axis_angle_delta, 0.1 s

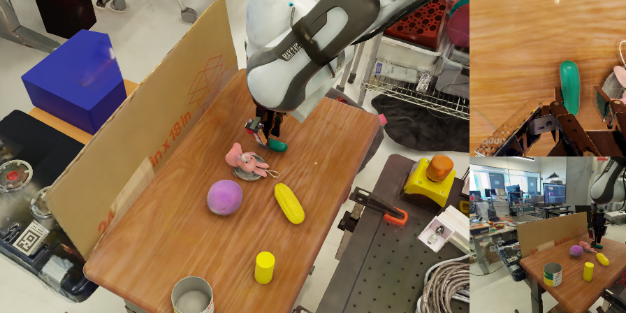R 566 -147 35, -4 0 -100, 4 100 0, 38. Camera 283 453 797, 32 -53 -78, -85 -52 0

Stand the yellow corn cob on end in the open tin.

position: -2.4 2.5 3.6; rotation: 0.11 0.76 -0.64 12.5; gripper: 3.7
